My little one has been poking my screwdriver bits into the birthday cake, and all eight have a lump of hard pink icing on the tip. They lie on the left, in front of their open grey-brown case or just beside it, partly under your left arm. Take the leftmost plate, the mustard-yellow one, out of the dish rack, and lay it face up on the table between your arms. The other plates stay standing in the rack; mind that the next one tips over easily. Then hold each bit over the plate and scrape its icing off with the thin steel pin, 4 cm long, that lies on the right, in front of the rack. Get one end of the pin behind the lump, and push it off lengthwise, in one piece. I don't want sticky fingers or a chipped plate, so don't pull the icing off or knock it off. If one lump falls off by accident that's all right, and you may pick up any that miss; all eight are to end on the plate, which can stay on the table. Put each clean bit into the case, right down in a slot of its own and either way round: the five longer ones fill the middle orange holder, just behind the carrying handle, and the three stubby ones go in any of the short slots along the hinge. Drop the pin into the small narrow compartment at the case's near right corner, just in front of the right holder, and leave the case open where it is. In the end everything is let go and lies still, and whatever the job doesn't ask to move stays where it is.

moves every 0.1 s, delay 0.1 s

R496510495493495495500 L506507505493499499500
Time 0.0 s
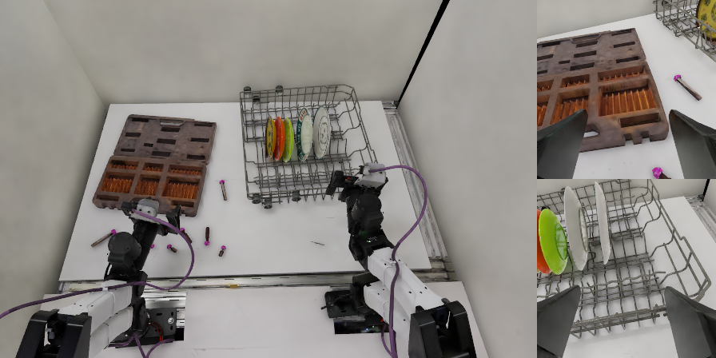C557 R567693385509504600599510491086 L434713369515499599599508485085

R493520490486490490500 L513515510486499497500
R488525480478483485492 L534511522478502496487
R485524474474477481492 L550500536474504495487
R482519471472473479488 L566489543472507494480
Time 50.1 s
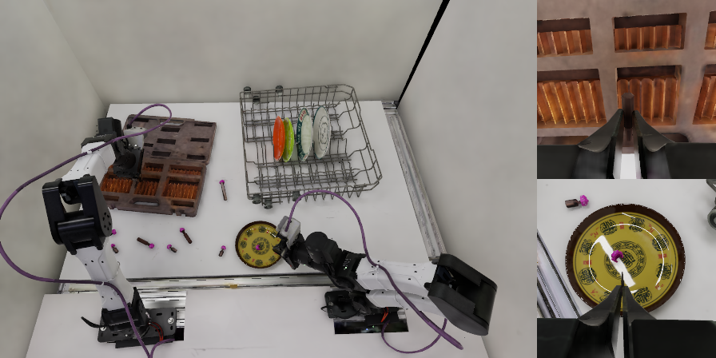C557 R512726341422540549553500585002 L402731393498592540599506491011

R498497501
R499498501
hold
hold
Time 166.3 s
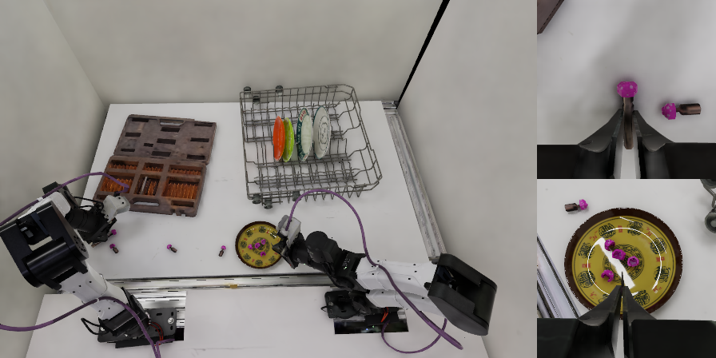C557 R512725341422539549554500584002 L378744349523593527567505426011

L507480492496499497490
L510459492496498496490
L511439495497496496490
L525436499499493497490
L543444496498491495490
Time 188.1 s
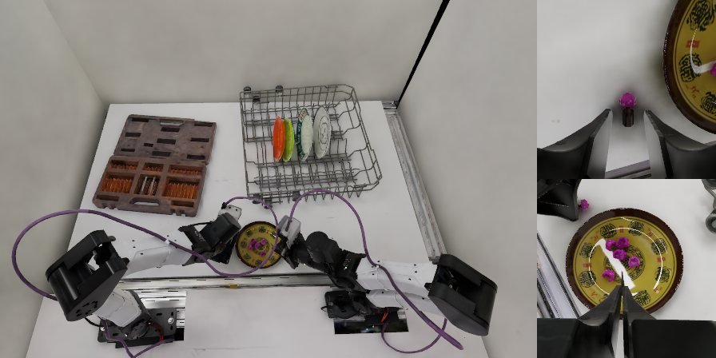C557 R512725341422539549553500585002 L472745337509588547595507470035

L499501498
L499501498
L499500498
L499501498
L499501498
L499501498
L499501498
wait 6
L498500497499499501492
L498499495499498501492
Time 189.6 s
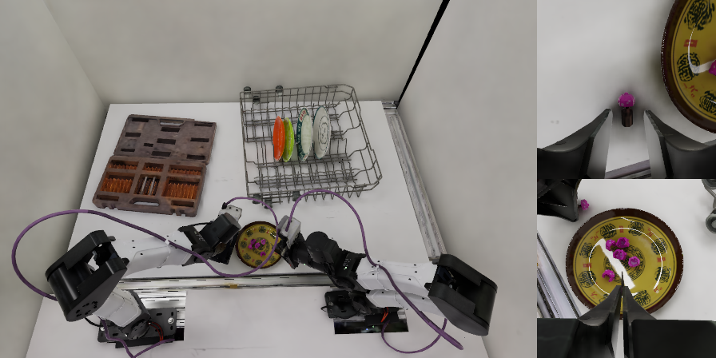C557 R512725341422539549553500585002 L472745337509588547595506469034

L498499497499499501466
L498499499500499502471
L498499501500499502484
L497499501501499502491
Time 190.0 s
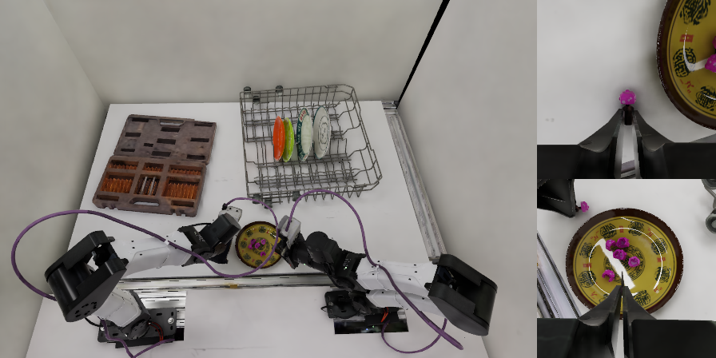C557 R512725341422539549553500585002 L472745336511588546595505469010

L494491497499499504491
L490483493496500505491
L495462494496501502490
L505440499498503496490
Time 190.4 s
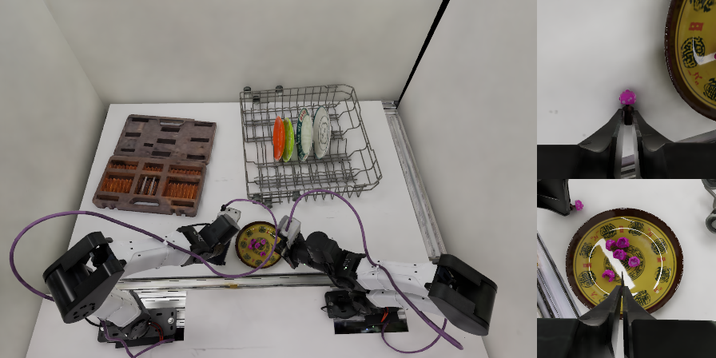C557 R512725341422539549553500585002 L469744333507591542595507468010

L531428509502505479490
L547428512504506466490
R497500498500499501499 L550447509502507460490
R495499496500498501499 L553460508501508458490
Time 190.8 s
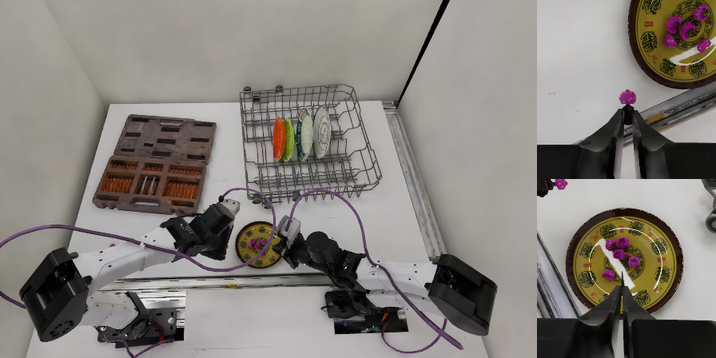C557 R512725341422539549553500585002 L478727331529588538592485464010

R491498492501496502499 L554478506502507464490
R487496488501494503499 L552491504503505470490
R484495485502492503499 L548500507505502480490
R484496485501492503499 L544507511507499487490
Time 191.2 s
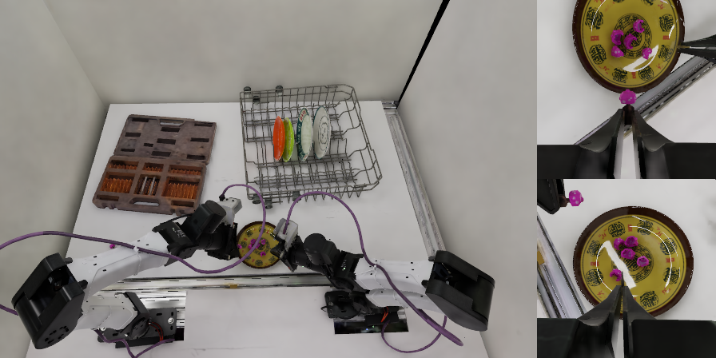C557 R510726338420540544548500588002 L488728329551580533584462462010

R483495485501492503499 L539506511507498492490
R483494486502492504499 L534503512507497493490
R487494494502496504499 L525497513507497494490
R491495502502499504499 L519494514507498494490
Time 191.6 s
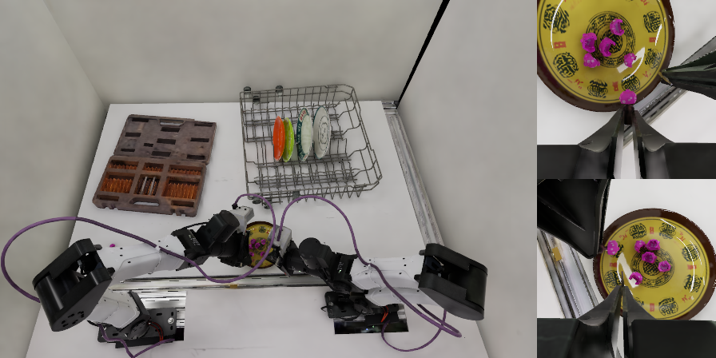C557 R506727334417540538542500591002 L496735327553579530583460460010

R494496506501501503499 L515490514507498495490
R495496507501501502499 L512489514507498495490
R497497504 L511489513506498496490
R498498502501500501499 L511489513506497496490
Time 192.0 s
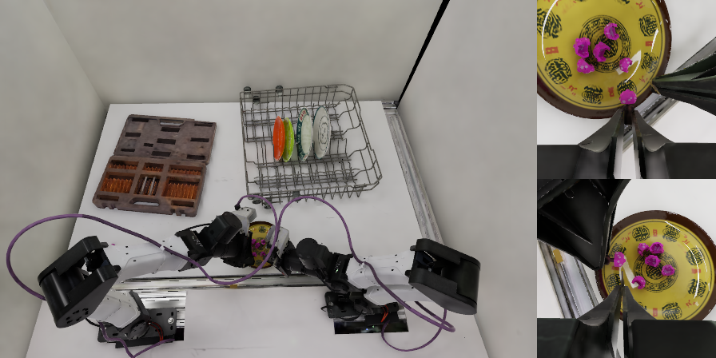C557 R505727334417540539542500591002 L497735327553579531582460460011

L511489513506497496490
L511490513506498496490
L510490512505498496490
L508491510504498497490
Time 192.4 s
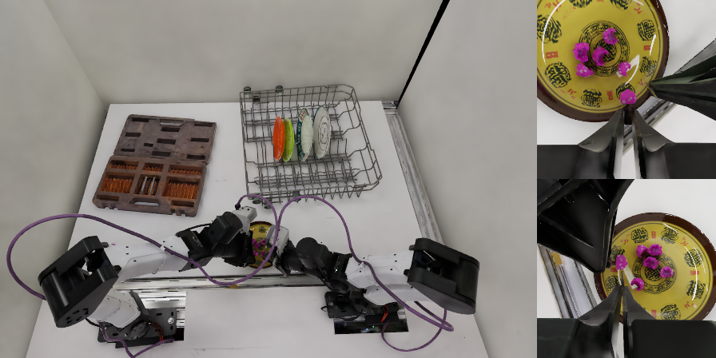C557 R505727335417540539543500591002 L498735328554577533582460460011

L507492508503499497490
L506493506502499498490
L505494504
L503495502
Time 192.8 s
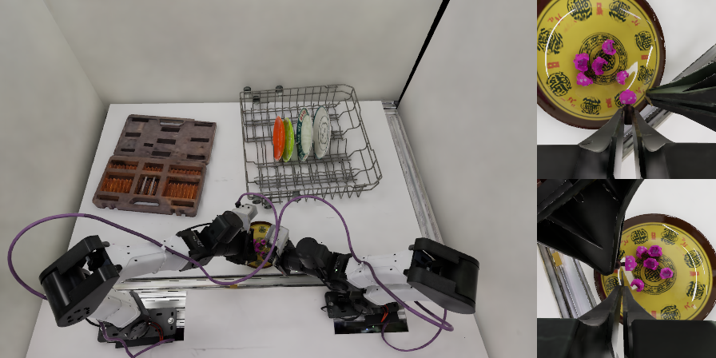C557 R505727335417539539543500591002 L499734330555575536582459460011

L501498500
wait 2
R501502500
R501502500
hold
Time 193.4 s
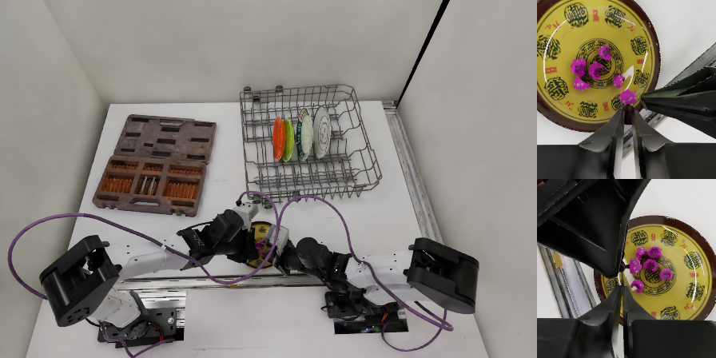C557 R505727335417539539543500591002 L500733331556575536582459459011

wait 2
R500499502500501501499
R498497505
R495498505
R493499506
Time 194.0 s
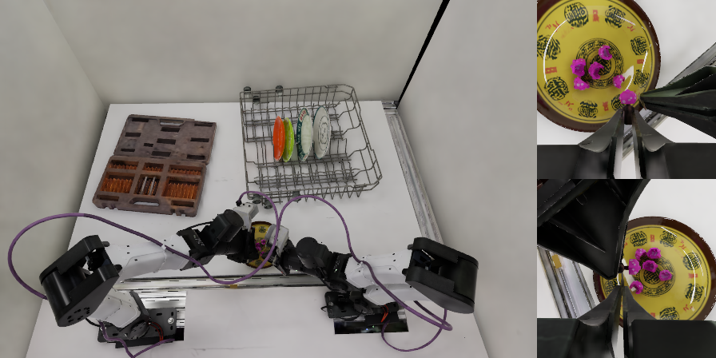C557 R505727336417539540543500590002 L500733331556575536582459459011

R491499504
R489497505
R491495504
R494495503501500502499
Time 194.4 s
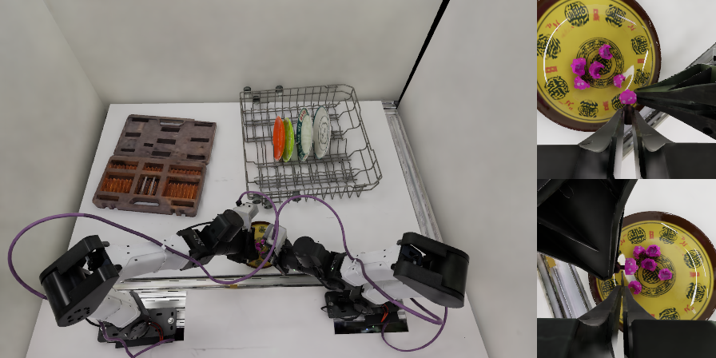C557 R504730336418541540543500590002 L500733331555575536582459460011

R495492502
R495492502
R496493504501501502499
R497493505
R498493508501503502499
R500493510501504502499
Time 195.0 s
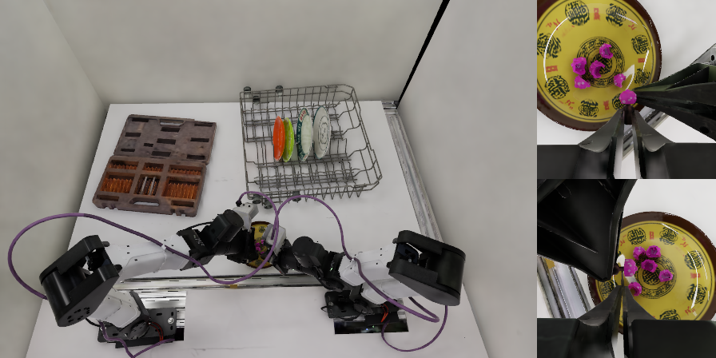C557 R504730336418541540543500590002 L500733331555575536582459460011

R502493514501505502499
R504493518501507502499
R506494521501508502499 L500500498
R508495523501510501499 L499501496
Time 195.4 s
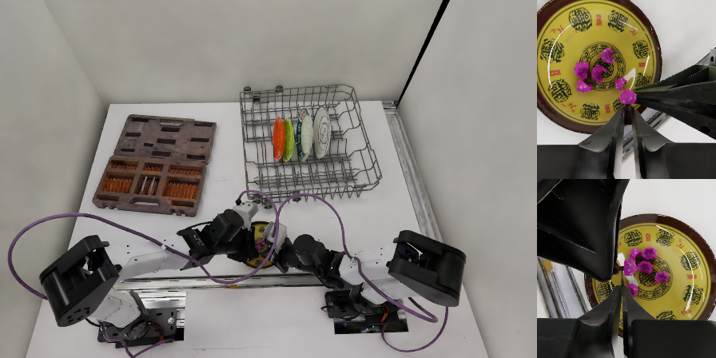C557 R504729338417540540544501590002 L500733332555574538582460460011

R510496526501511500499 L499502494498502500490
R513497528501513500499 L499503492497503500490
R515497530502514499499 L499503492497503500490
R516497531502515499499 L499504491497503501490
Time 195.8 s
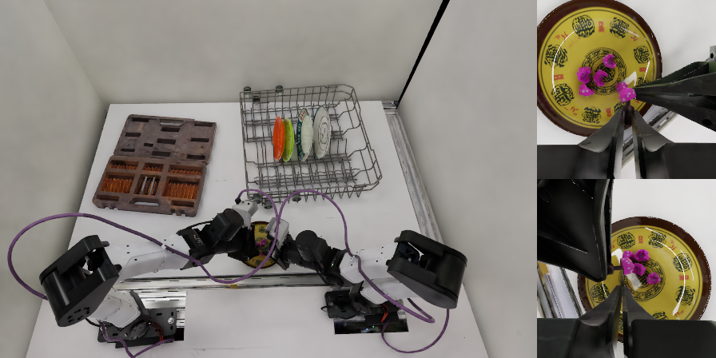C557 R505728340417539541545503589002 L500732333555573540583460460010

R516498529503515498499 L498504490496503501490
R517499531503517497499 L498505488496503501490
R519500532503518497499 L497506487495504502490
R520501534503519497499 L497507486495504502490
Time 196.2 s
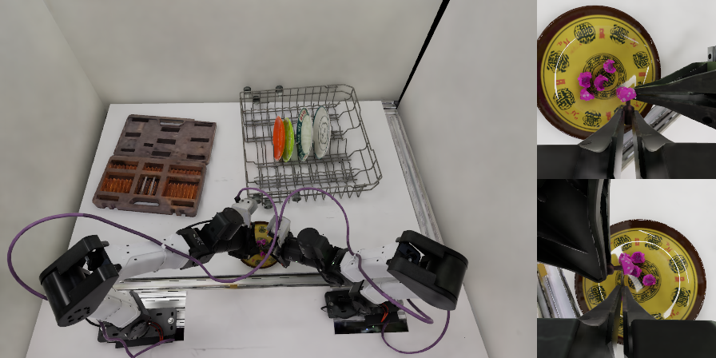C557 R505728341417538541546504589002 L501732335555572542583460461010

R520501533503518496499 L497507485495504502490
R521502534503519496499 L497508484494505502490
R523503535503520495499 L496509482493505503490
R525503536503521495499 L496509482493505503490
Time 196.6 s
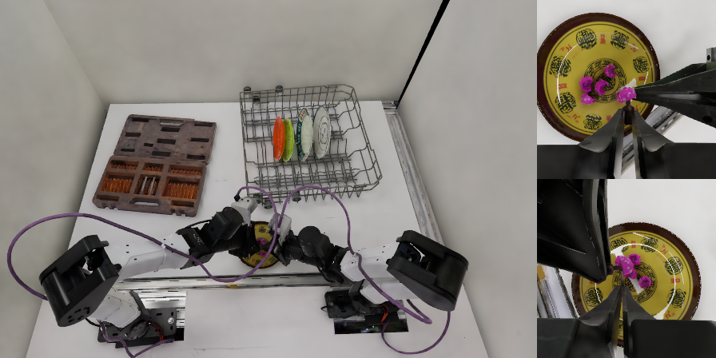C557 R506727345419537545550504587002 L501731335556572541582459460010

R521503529502517496499 L496509485494504503490
R509502511500508497499 L498503498
R504502504499504498499 L499500506502498499490
R502502502 L500499508503498499490
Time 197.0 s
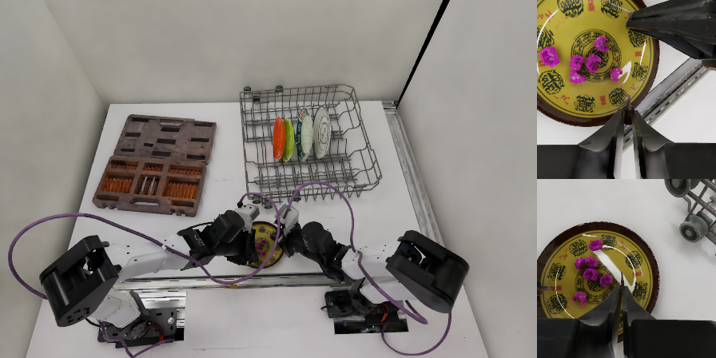C557 R511728352427538557561500579002 L500733329555577532581459459010

R502501502 L500499507503498499490
R501500502 L501498506503498499490
L501499506503498499490
R499498501 L500499506503498499490
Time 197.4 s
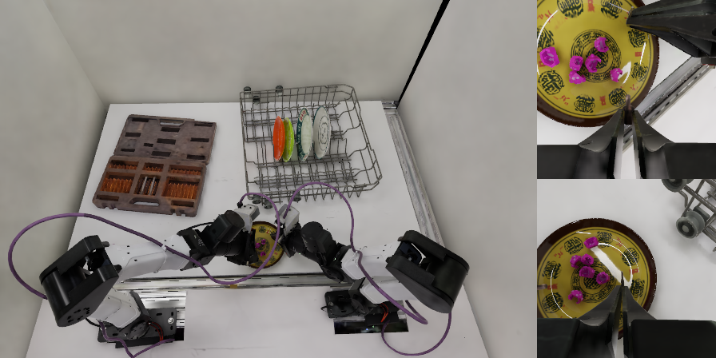C557 R512728352428539557562500578002 L500733329556576533581459459011

R499498501 L500499505
L500499503
L500499502
hold
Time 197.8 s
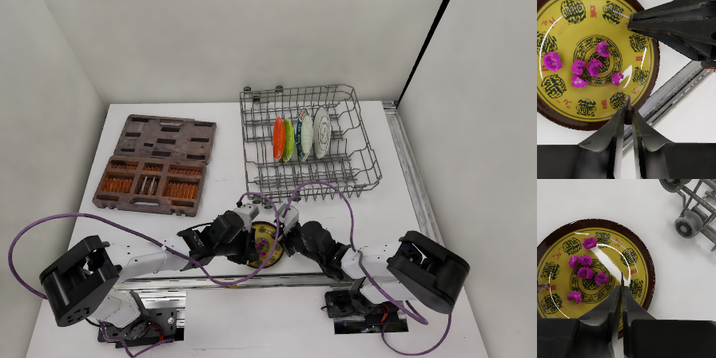C557 R512728352429540558563500578002 L500733330556575535581459459011

hold
hold
R501502495499498499499 L490497499500499504490
R503505489499496498499 L481494498500497508490
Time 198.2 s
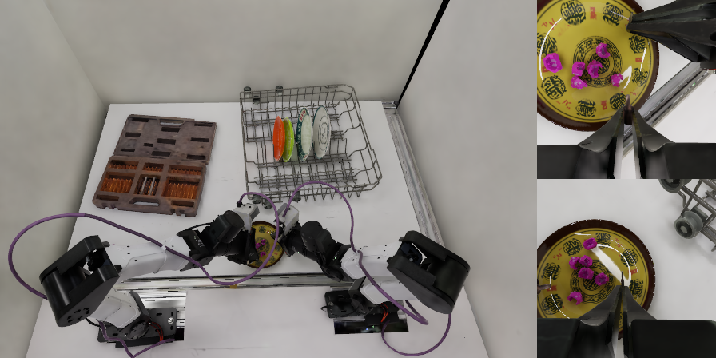C557 R512728352429539558563500578002 L500733330556575535581459459011

R504505483498495497499 L470482499500496511490
R505506477498493496499 L462472501501495514490
R506507473498492496499 L457474521502494515490
R508510472497493495499 L455478540504494515490
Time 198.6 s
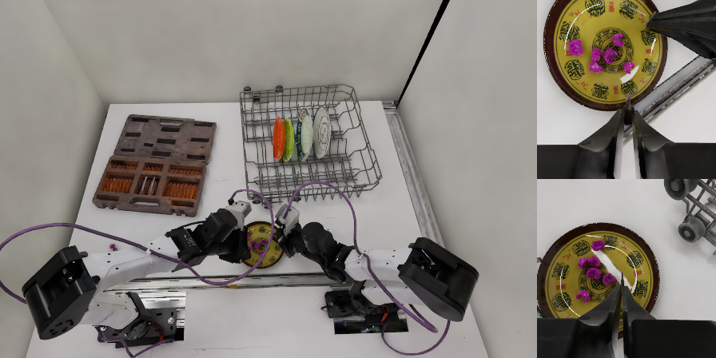C557 R511724349425537556560500580002 L492725331549577541586465463010

R509513473497493495499 L447491559503492518490
R509515475497494494499 L443501567503492520490
R508515482497495495499 L443504570502492520490
R507514487498497496499 L444504570502493520490
